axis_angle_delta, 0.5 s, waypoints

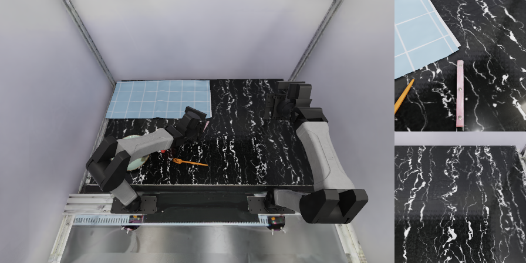R 337 -312 225, 74 -2 -67, -3 -100 1, 74. L 324 30 78, 64 -35 -68, -48 -88 0, 44. Camera -116 9 853, 51 1 -86, 0 -100 -1

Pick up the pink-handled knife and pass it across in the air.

right position: 0.0 0.0 0.0; rotation: 0.05 0.98 -0.17 0.1
left position: 4.6 -2.8 -5.8; rotation: 0.05 0.06 -1.00 0.4; gripper: 4.4
